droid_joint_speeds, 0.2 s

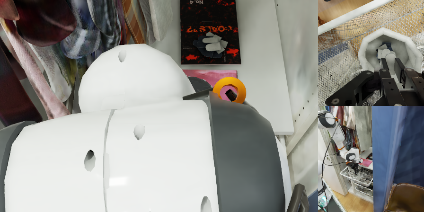R joints 33 33 -15 -138 22 160 5, 411 104 -64, -15 -5 -99, 9 99 -6, 17. Camera 149 61 869, 41 15 -90, 31 -95 -2

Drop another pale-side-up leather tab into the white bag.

[0.05, -0.03, -0.06, 0.01, -0.08, -0.07, 0.05, 0.57]
